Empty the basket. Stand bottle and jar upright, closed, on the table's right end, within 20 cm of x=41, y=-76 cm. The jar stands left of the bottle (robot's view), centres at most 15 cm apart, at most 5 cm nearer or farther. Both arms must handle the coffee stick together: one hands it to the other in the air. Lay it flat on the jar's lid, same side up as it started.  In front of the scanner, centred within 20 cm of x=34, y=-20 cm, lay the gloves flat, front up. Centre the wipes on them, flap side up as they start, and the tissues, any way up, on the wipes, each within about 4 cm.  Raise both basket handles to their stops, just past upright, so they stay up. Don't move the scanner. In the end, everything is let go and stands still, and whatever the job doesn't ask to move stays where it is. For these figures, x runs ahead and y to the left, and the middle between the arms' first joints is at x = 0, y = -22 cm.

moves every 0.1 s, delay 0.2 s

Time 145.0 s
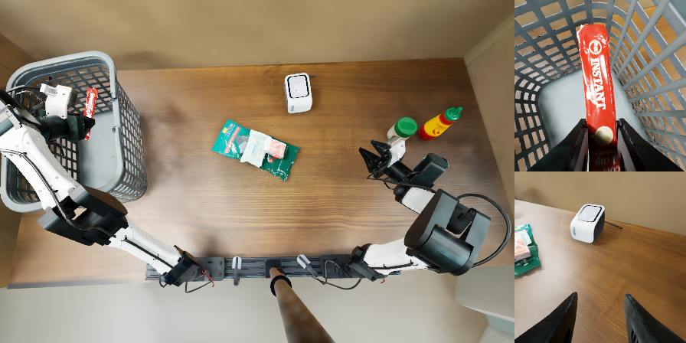C573 R581701337445532577582502557047 L372668345513579559597501477025

R470474502506486495500 L525425495514510512500
R479477502506489495500 L518431497515508512500
R488481502507492495500 L509440497514505512500
R484481501506492495500 L516448495512506510500
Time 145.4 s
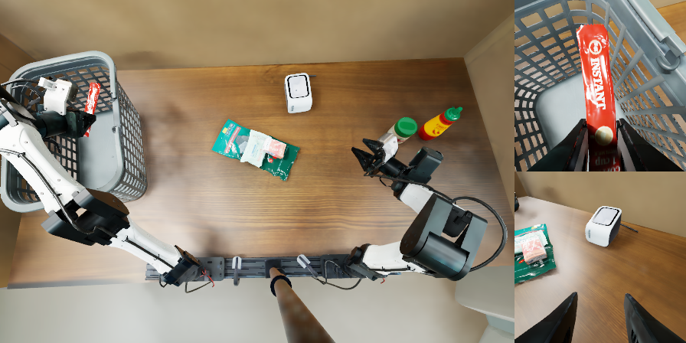C573 R574698337439533572577502564047 L377661344517578560595502470025

R476478501505489496500 L528450495511509510500
R470474502506486495500 L540447495512512510500
R479476502507489495500 L532451493511510509500
R478477501508489495500 L532458492510509508500
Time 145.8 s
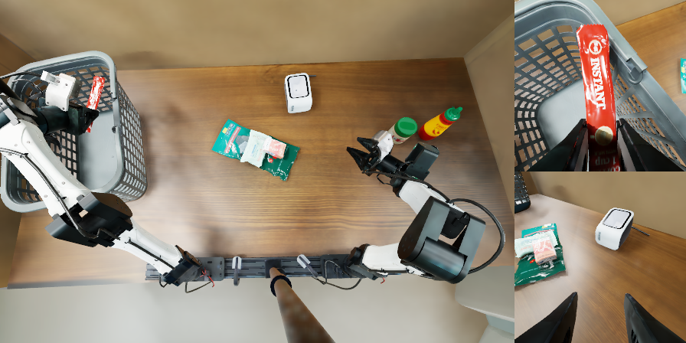C573 R568696337433535565571503571047 L386654345519577561592507463025

R475477501507488496500 L533465492509510508500
R470475501506486496500 L541466493508512508500
R478476501507489496500 L531465494509509508500
R478476501508489496500 L530468492509509507500
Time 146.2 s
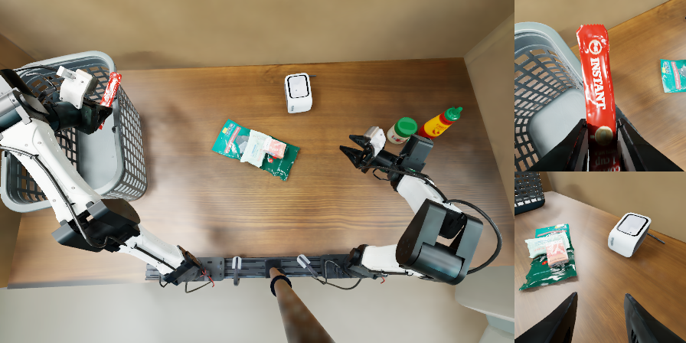C573 R561693337427537558563502578047 L398650344525576560588509453025

R475476500507488497500 L533473490509510507500
R470474500506486497500 L540475491508512507500
R477477500507489497500 L529473493509510507500
R477477500507489497500 L527476493510510507500
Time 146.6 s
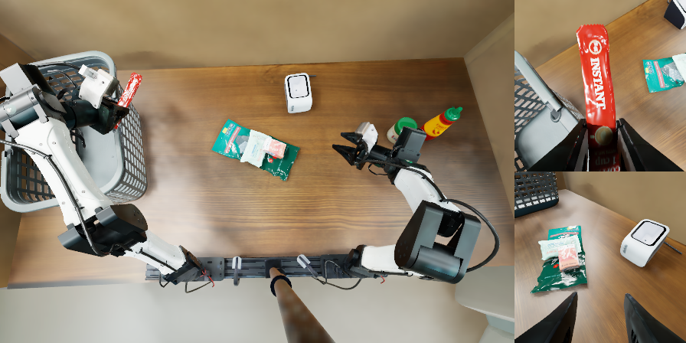C573 R555690337423538552556501583047 L408650343530577557583509445025

R475478498505488498500 L529483491509511506500
R470476499506486497500 L537486491509513506500
R478480500507489498500 L527481493510510506500
R478482500506489498500 L526481493510510506500
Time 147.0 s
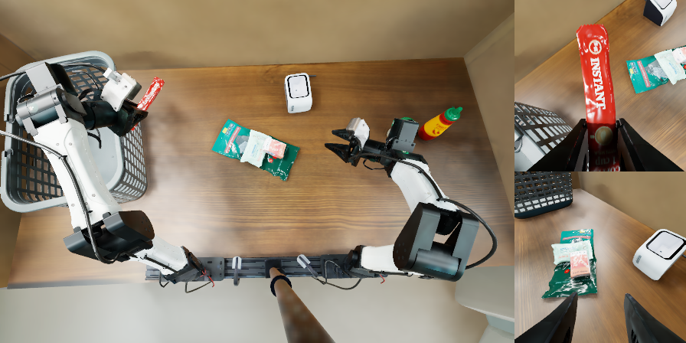C573 R547685337419540542546500589047 L422653342537578551574509434025

R476484499503489499500 L529484494509511506500
R470482500503487498500 L536489493508513505500
R477486499504490499500 L524485495509510505500
R478486500504490499500 L522486494509510505500
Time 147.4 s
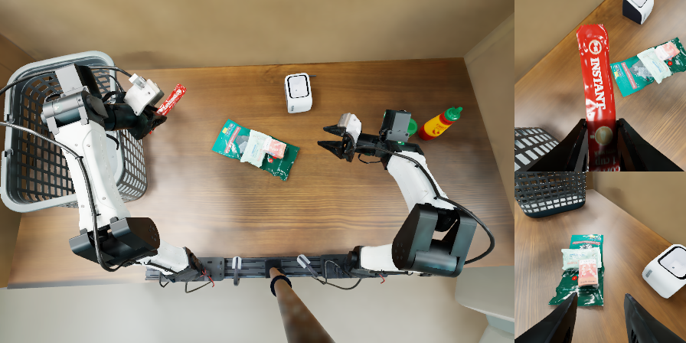C573 R540682337415541534537499593047 L434656341543578545565509424025

R477487499502489498500 L526487494509511505500
R472484499503487498500 L534490493509514505500
R478486500505489498500 L523486496509510504500
R478487500505490498500 L521487496509510504500
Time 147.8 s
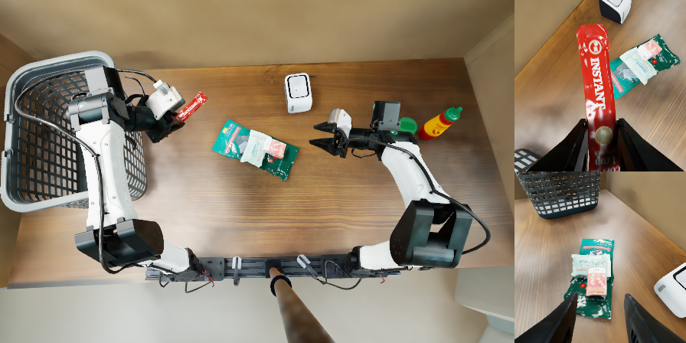C573 R533679337413542524527501596047 L445660339548579538554507416025

R476486499503489498500 L524489496509511504500
R472485499503487498500 L532493495508514504500
R479488500504490499500 L522488497509510503500
R479488500505490499500 L521490498509510503500
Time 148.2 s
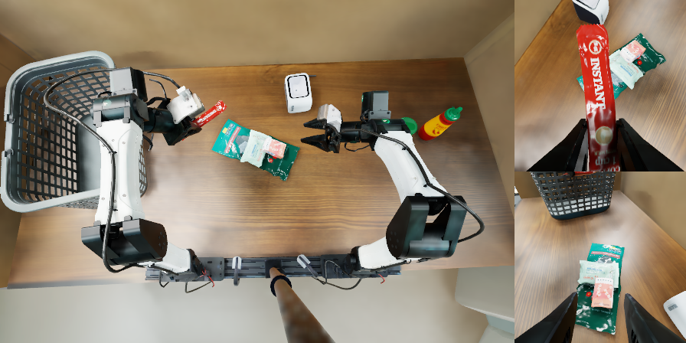C573 R526676337412544516518501598047 L454664337551580531545506411025

R477487498503489499500 L524493498508511503500
R473485498503488499500 L530495498507514503500
R478488499504490499500 L521494501507511502500
R482489499504491499500 L516496503507509502500
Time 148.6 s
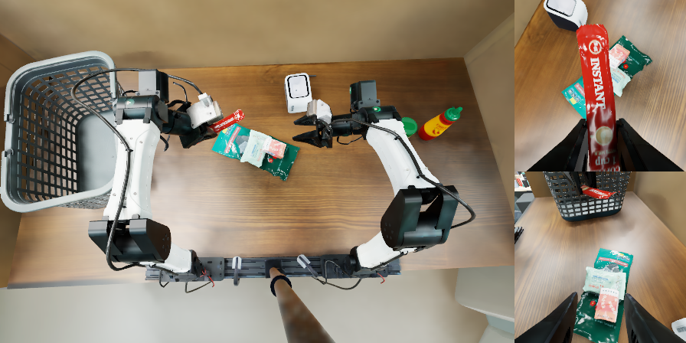C573 R519672337411545506507501600047 L466666334554581522530506405025

R484490498503492499500 L514497504506508502500
R484491498504492499500 L515497504506507502500
R486492498504493499500 L511497505506506501500
R488492498503494500500 L507496506506505501500
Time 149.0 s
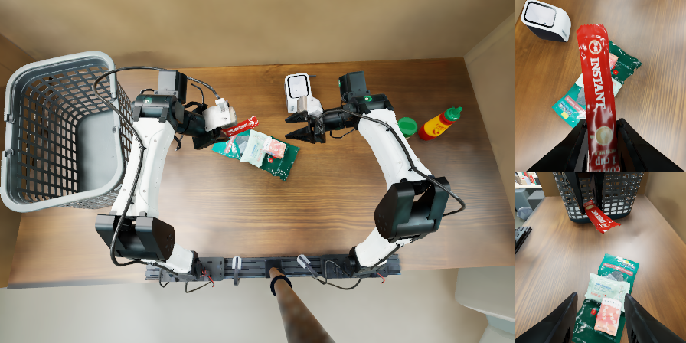C573 R514670338411546500501501600047 L472669333556581517522505403025

R490493498503495500500 L505495506506504501500
R490494497502495500500 L505494506506504501500
R491494497502495500500 L505493507506504501500
R491494497502495500500 L504493507506504501500
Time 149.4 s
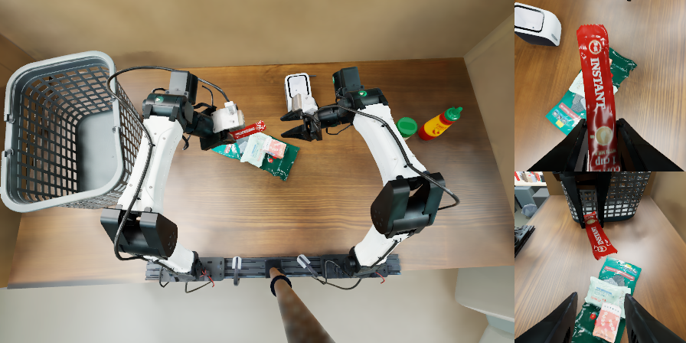C573 R511669338412546496496500600047 L477671332556582512516504401025

R491494497503495500500 L504492508507503501500
R492494497503496500500 L501489508507502500500
R494495497502497500500 L499487508508501500500
R496496497502497500500 L497487509508501500500
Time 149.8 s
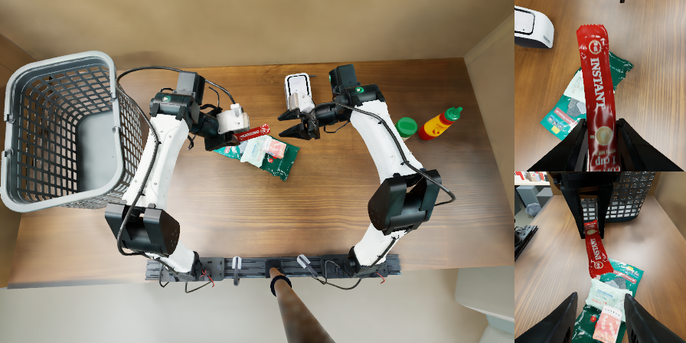C573 R510669338412547494494500600047 L479673332556582509513502401025

R496497497502497500500 L497487509508501500500
R496497497502498501500 L497487509507501500500
R496496497 L497487509507501500500
R497497496 L497487509507500500500
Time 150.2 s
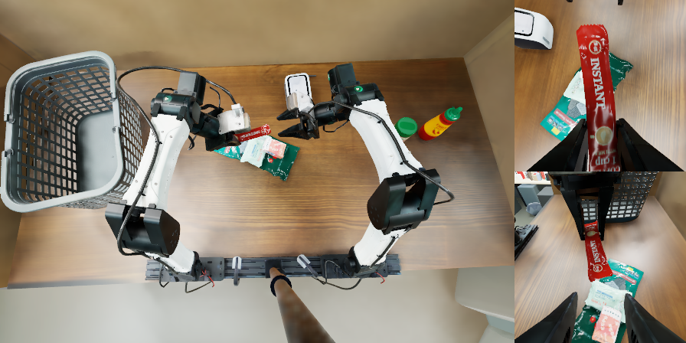C573 R509668338412547494493500600047 L479673331556582509512503401025

R498497497 L497488508506500500500
R499497498 L498490506504500500500
R499497498 L499492503503500500500
R499497498 L499496501
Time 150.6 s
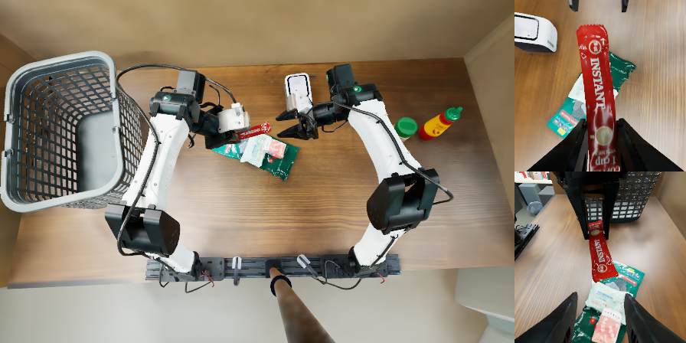C573 R509668337412547493492499600047 L480670333556582512511508401025

R500497498
R500497498
R500497499
R500497499
R500498499
R500498499
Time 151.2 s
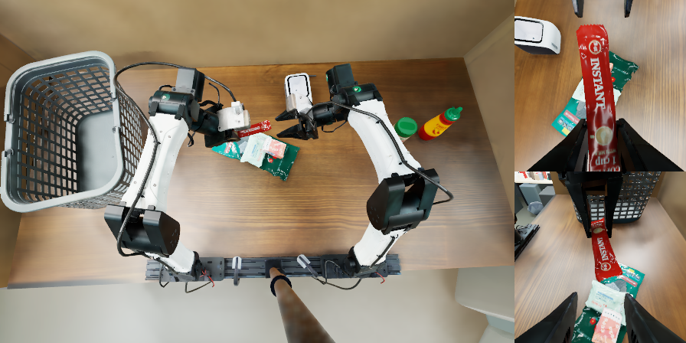C573 R508668337412547493491499600047 L480670334556582513511509401025

R500498499
hold
hold
hold
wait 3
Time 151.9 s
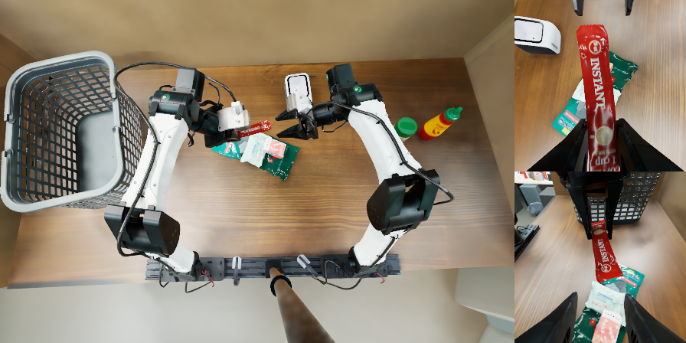C573 R508667337412546493491498600047 L480670334556582513511509401025

hold
R494502503499495498512
R487502506500490496512
R479507513504488496506
R478518514505490496500
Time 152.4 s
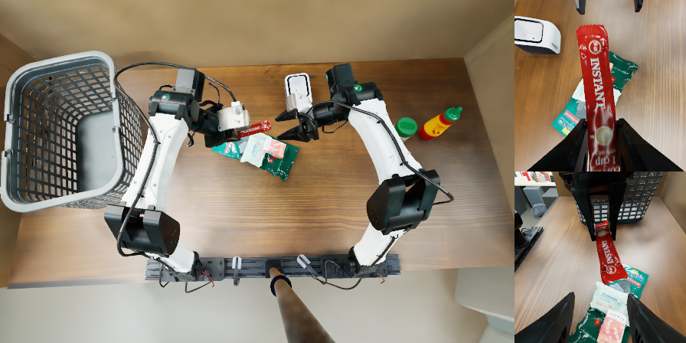C573 R508666336412547490489502599056 L480670334556582513511509401025

R484521511504493496500
R488519508502496496500
R491517507502498497500
R491518506501499497500
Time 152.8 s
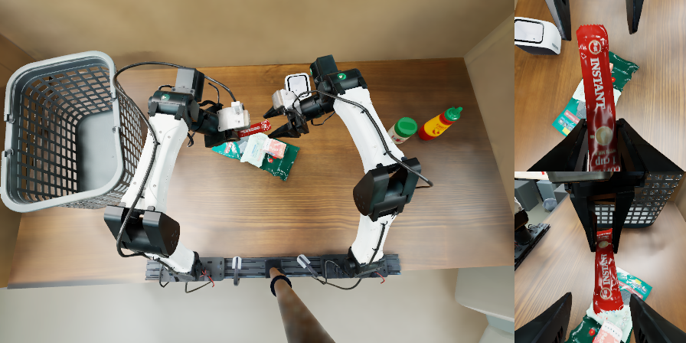C573 R501666337414549482479499598059 L479670334556582513511509401025

R492519506
R493521504498501497500
R494522504497502496500
R494520502496502496500
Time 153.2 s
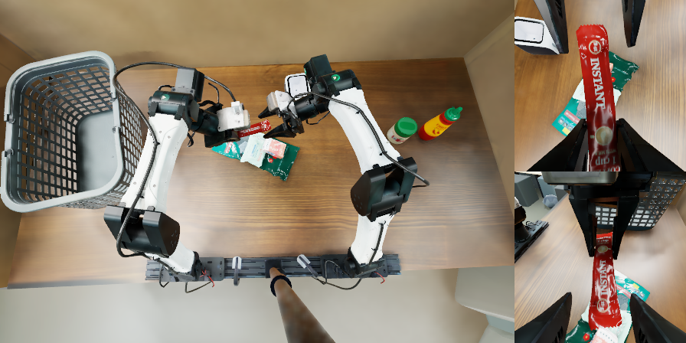C573 R498667337415549482477495597059 L479670334556582513511509401025

R496515502497501496500
R499512502498501497500
R501510504498501497500
R501511504498501497500
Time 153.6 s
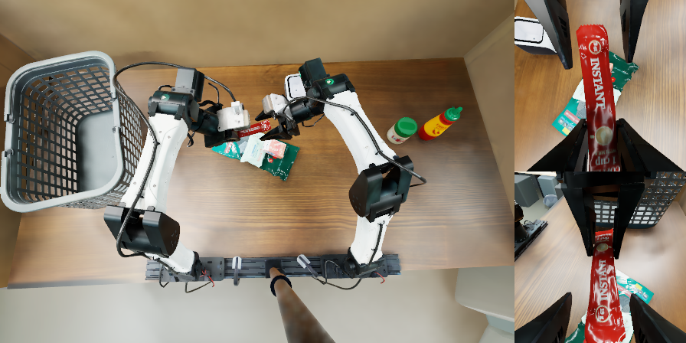C573 R495670337415549481477497597059 L479670334556582513511509401025

R501510505499501497500
R501510505499501497500
R501510504
R501508504
R500507503
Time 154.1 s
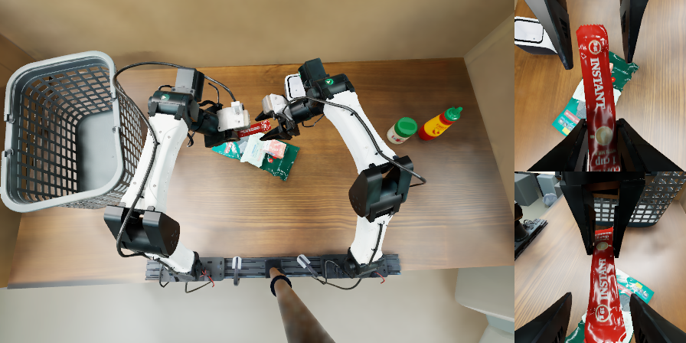C573 R496670337416550482477498597059 L479670334556582513511509401025

R500505503
R500501502
R500498501
R500497501
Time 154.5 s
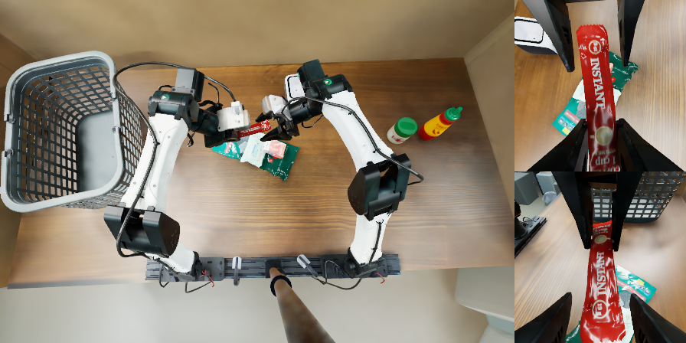C573 R496673337417552481478500598059 L479670334556582513511509401025

hold
R500499500500500501495
R500500500500500501495
R500500500500500501495
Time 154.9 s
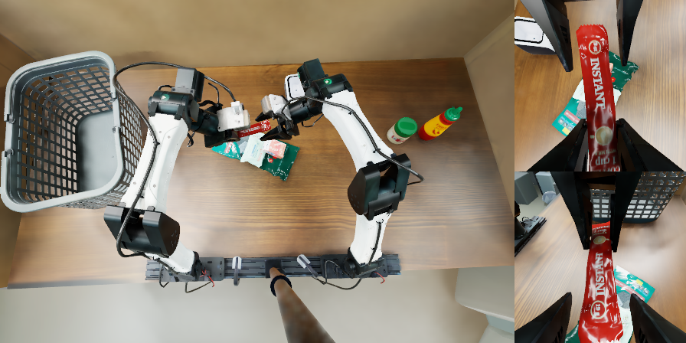C573 R496673338416552481478499598058 L479670334556582513511509401025

R500500500500500501495
R500500500500500501495
R500500500500500501495
R500500500500500501495
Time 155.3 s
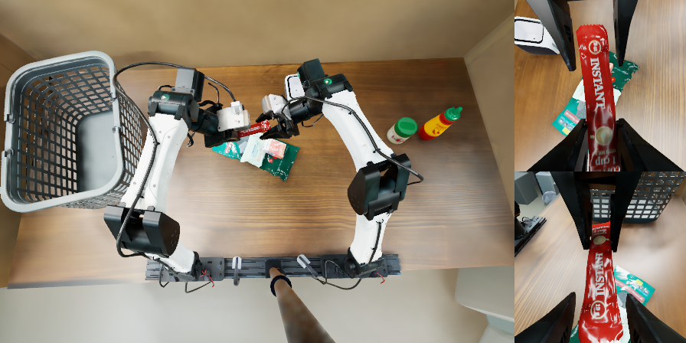C573 R496672338416552481478499598049 L479670334556582513511509401025

R500500499499500500495
R500500499499500500495
R501500499499500500495
R500500499499500500495
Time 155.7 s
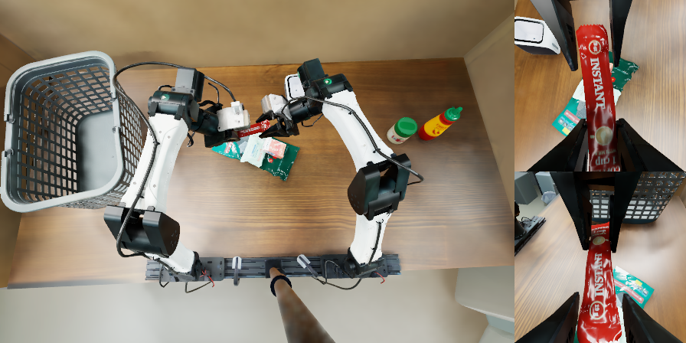C573 R496672338416551482478498597043 L479670334556582513511509401025

R501500499499500500495
R501501499499500500495
R500501499500500500495
R500501499500500500495
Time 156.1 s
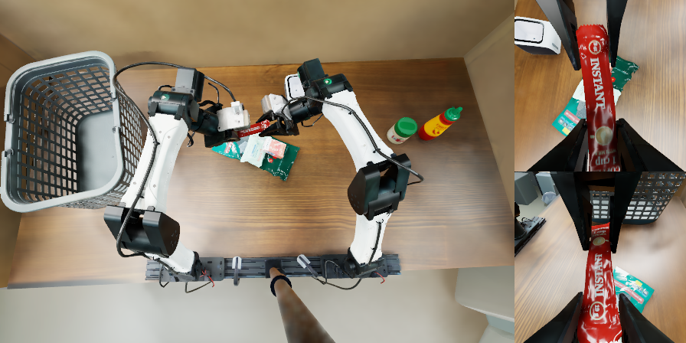C573 R495672338416551482478498597035 L479670334556582513511509401025

R501501499499500500495
R501501500500500500495
R500501500500500500495
R500501499500500500495
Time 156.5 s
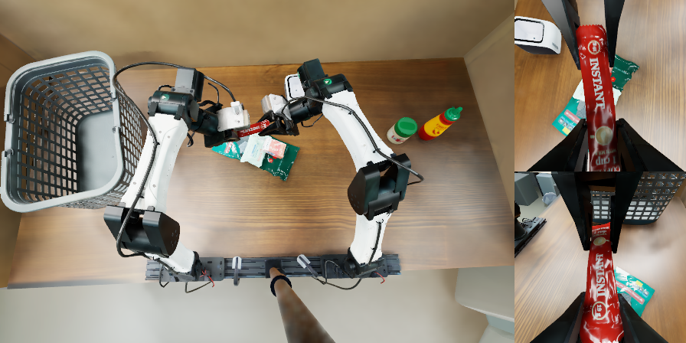C573 R495672338416551481478499597030 L479670334556582514511509401025

R500501499500500499508
hold
hold
hold
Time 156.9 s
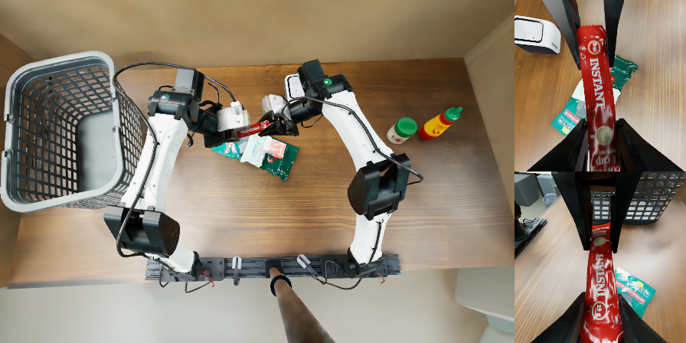C573 R495672338416550481478499597030 L479670333556582513511509401025

L500500500500500500540
L500500500500500500540
L501500500500500500528
L500500500500500500510
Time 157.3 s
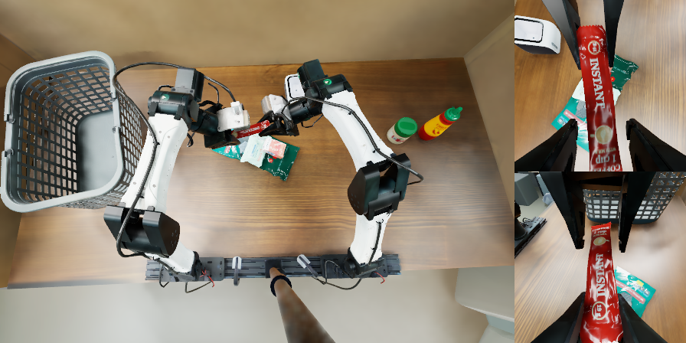C573 R496673338416551481478499597030 L479670333556582513511509401064

L500500500500500500505
R500498500
R500498500
R500498501
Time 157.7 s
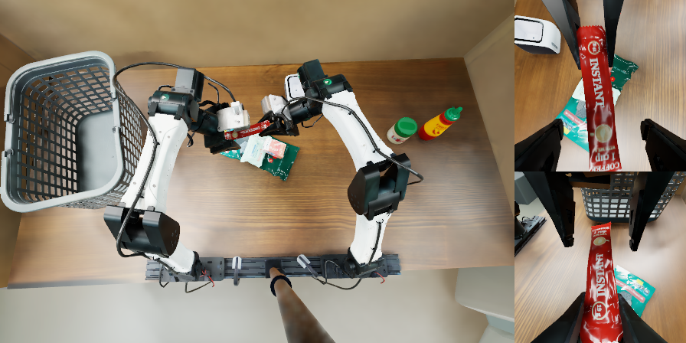C573 R496673338416552481478499598030 L479670333556582513511509401073

R500498501
R499498501
R512494503 L498496500
R524490505500501501500 L496492499
R534491510503504503500 L494490499
R542495515504508504500 L494490501
R544497509502509505500 L494490501
R531492502502506504500 L496493501
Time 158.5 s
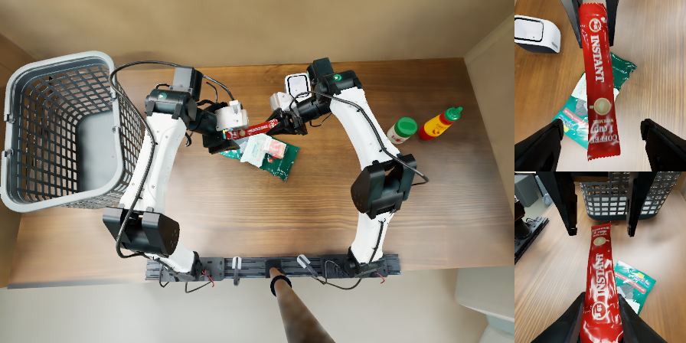C573 R505672339416552484483503598030 L478667333555582513512507401073

R530489500504509505500 L497493501502502500500
R533491500504512505500 L497493500501503501500
R535493499502514505500 L497492501501503502500
R539495500500517505500 L500499504501504504500
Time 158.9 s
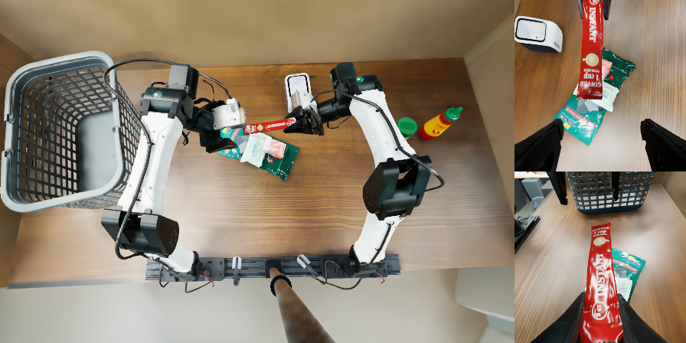C573 R517674341414550493493502600030 L477665332555582513511508401073

R539498499499519505500 L504509506500505506500
R533498498497517504500 L505515506499506506500
R534499498496518504500 L509522506498506507500
R536501499497519504500 L512525505497507508500
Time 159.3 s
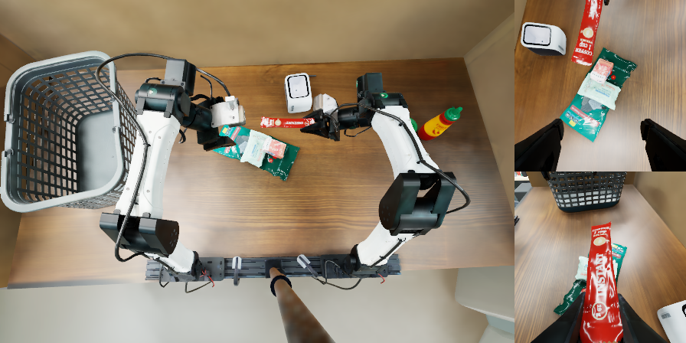C573 R528676342413548510510499599030 L477661333554583515510512401073

R533501498497517504500 L512523505498507508500
R534502497496517503500 L512525507498507508500
R536504498497518503500 L513526508499507508500
R533504499498517502500 L512525508499506507500
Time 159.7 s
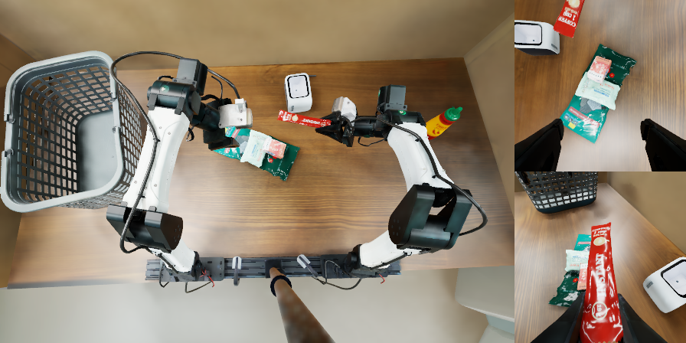C573 R541678343416546527531501595030 L480665333549586511503511401073

R535505499497518502500 L513526508499506508500
R537506499498519501500 L514527508498507509500
R534506499498517501500 L513526507498506508500
R536507499497519501500 L513528507498506508500
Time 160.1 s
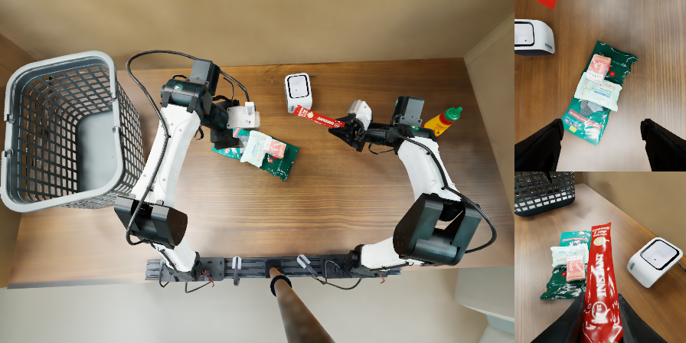C573 R551680344421545541546501589030 L483669335546588510499512401073

R538508499498520501500 L513528508499507508500
R534507498497518501500 L513526507499506508500
R536508499497519501500 L514528507499507508500
R539509500498520501500 L514528508499507508500
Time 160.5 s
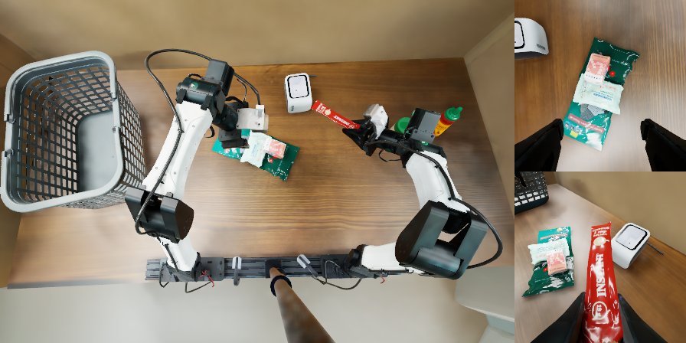C573 R563682344430545555562501578030 L487674336541591507493511401073

R536508499498518501500 L513526508499506508500
R537509499497519501500 L513528507499506508500
R540508500498521501500 L515529507499507508500
R536507499498519501500 L513527507499506508500
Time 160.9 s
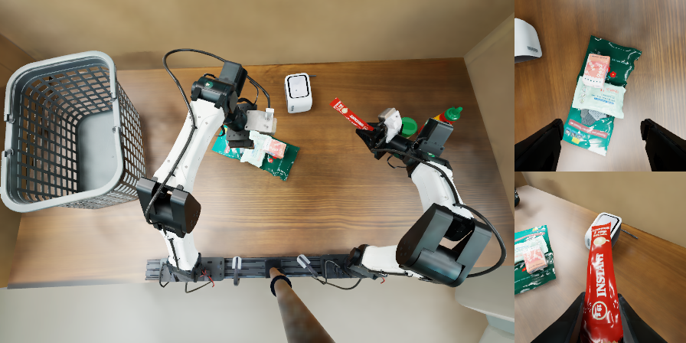C573 R575686345442545568577502564030 L491679337535593505487510401073

R538509498498520501500 L514528506499506508500
R541509499499521500500 L514529507499507509500
R537509498498519500500 L513527506499506508500
R539511498497520501500 L513529505499507508500
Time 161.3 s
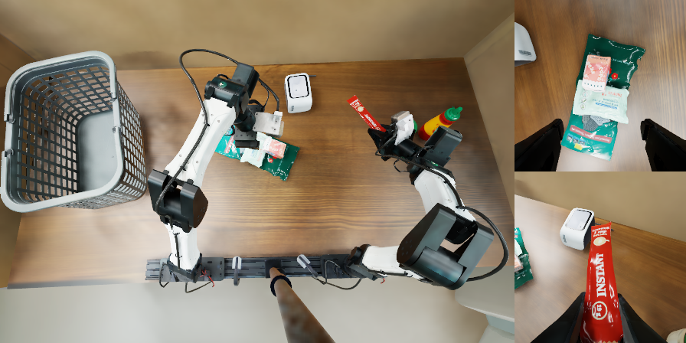C573 R586688346455544577587502550030 L495683339531595504483510402073

R542512499498522501500 L513530505499507509500
R538513499498520501500 L512528505499506508500
R539518498496520503500 L513530504498507508500
R539520498496520503500 L512529504498506508500
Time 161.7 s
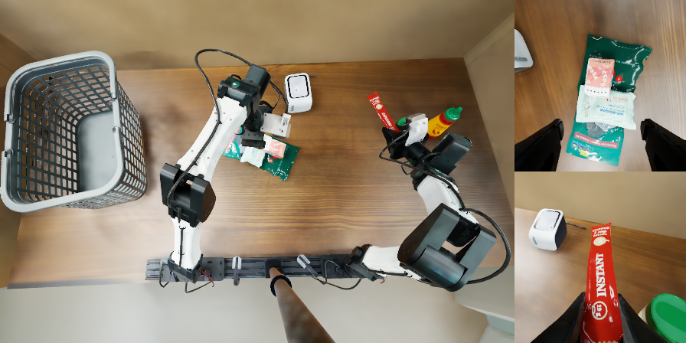C573 R597689346471543585595500533030 L499688340526597503478509403073

R539520498497520502500 L512528503498506508500
R528517497497515502500 L508525501498505507500
R524516497496513502500 L506523500498505507500
R523513497497512501500 L506522501498505507500
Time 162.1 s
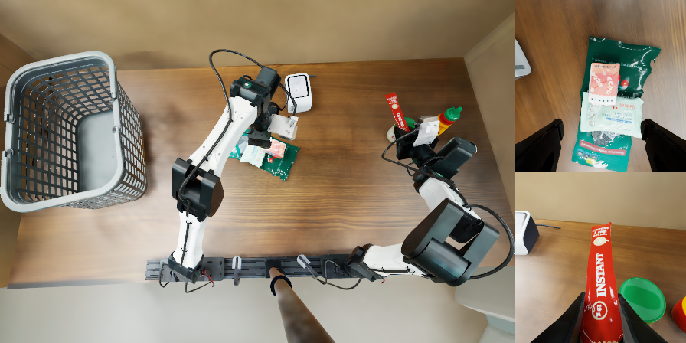C573 R608692347485544589599501516030 L503692342522597503474509404073

R523512498498512501500 L507523500498505506500
R522510498499511500500 L506524499498505506500
R519511497498510501500 L505522498497504506500
R517511497498509501500 L504521499497504506500
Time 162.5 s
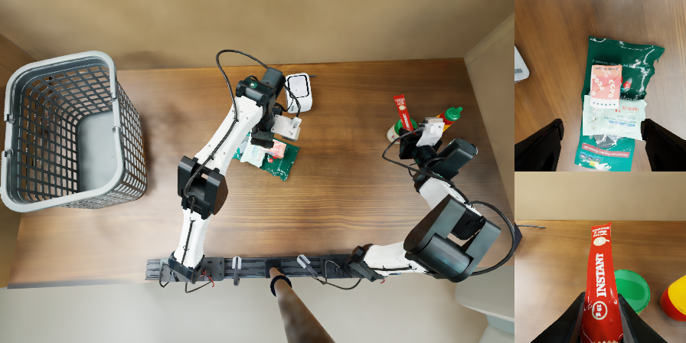C573 R613694347494545589600502506030 L505694343519598503471508405073

R517510497498508500500 L505521499498504505500
R517509497499508500500 L505522499498504505500
R517508498499508500500 L504522497497504506500
R513507498499506500500 L503521498497504505500
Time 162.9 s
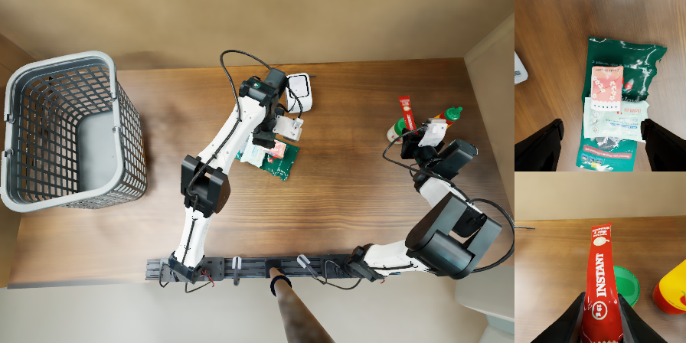C573 R616696347498546589600503500030 L505695343518598503470508405073

R510506497499505500500 L503520498497503505500
R509504498500504499500 L502518498497503504500
R509504498500504499500 L502518498497503504500
R508505497499504500500 L502518497497503504500
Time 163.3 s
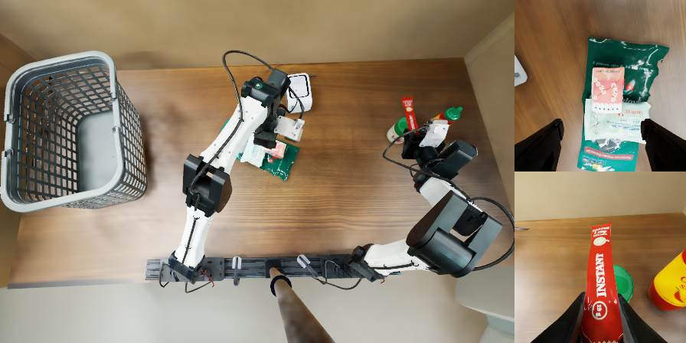C573 R618696347501546589600503498030 L506696344517598503469508405073

R507506497499503500500 L501516497498503504500
R506505497 L501509498499502502500
R503504498 L500503499
R501503498 L499502499
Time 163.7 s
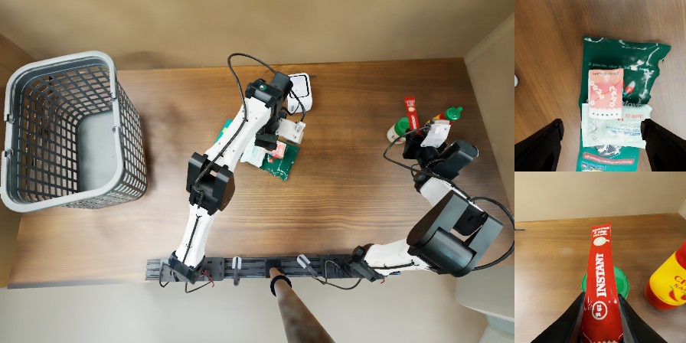C573 R620697347503546589600503496030 L507700343514599501466505406073

L499502499
L499502499
L499502498
L499502498
